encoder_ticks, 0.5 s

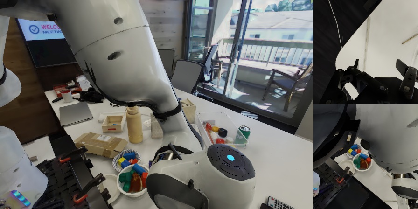R joints -47 38 -7 -120 8 160 -15, 327 -465 128, -1 -2 -100, 71 70 -2, 88. Camera 134 -514 655, 58 68 -46, 75 -66 -2
1513,2480,1970,678,2140,3864,1874,88

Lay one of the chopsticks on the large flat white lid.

1461,2623,1992,771,2193,3903,1852,88
